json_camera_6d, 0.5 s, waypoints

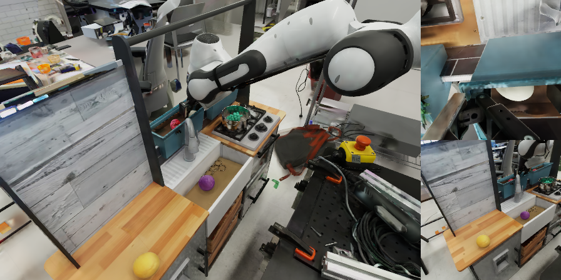R -76 -107 965, -20 57 80, -66 53 -54, 68. Camera 686, 0 -76 -65
{"arm": {"position": [-0.076, -0.107, 0.965], "rotation": [0.728, 0.632, -0.265, -0.656, 0.530, -0.538], "gripper": 0.068}}

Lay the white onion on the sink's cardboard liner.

{"arm": {"position": [-0.078, -0.108, 0.965], "rotation": [0.741, 0.625, -0.246, -0.634, 0.529, -0.564], "gripper": 0.068}}
